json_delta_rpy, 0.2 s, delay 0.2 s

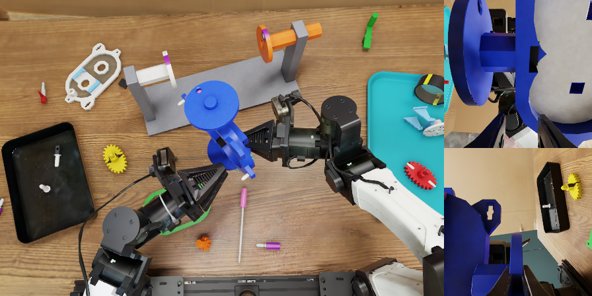R 279 14 234, 13 98 -16, -9 -15 -99, 8. L 206 59 269, 56 -83 7, 10 15 98, 25. Camera 30 42 908, 33 2 -94, -2 -100 -2

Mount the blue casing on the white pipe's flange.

{"right": {"grip": 0.00}, "left": {"position": {"x": 2.4, "y": -4.7, "z": 0.6}, "rotation": {"roll": 0.0, "pitch": -0.2, "yaw": -0.2}, "grip": 0.26}}
